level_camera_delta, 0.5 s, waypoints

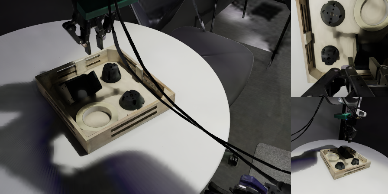R -133 478 699, 0 100 2, -81 1 -59, 28. Camera 650, 0 68 73, 100 0 0

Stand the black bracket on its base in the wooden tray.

R503498497497498500499
